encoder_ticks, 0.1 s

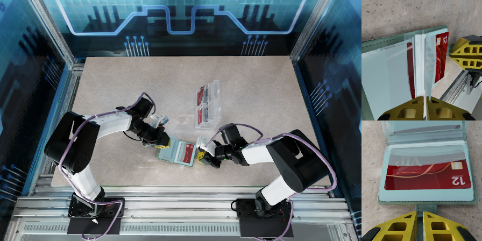R joints 29 89 21 14 -36 -35, 201 -79 16, 12 75 -65, 98 -21 -6, 4. L joints -27 100 53 -29 45 -20, 232 53 59, -18 -69 -70, -17 -68 71, 3. Camera -169 -12 933, 51 1 -86, 1 -100 -1
2375,3062,2289,2203,1637,1645,4,1739,3187,2651,1720,2554,1823,3

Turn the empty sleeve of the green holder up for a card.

2376,3065,2282,2203,1650,1640,4,1691,3175,2696,1650,2439,1773,0
